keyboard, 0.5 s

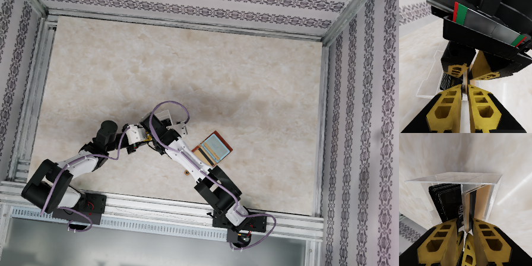R -161 1391 251, -26 92 29, 26 35 -90, 20. L -195 1386 243, 83 48 28, 31 2 -95, 7. Camera 1451, 0 98 18, 100 0 0

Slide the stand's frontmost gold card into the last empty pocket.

R> a1 r1 x1 L> x1
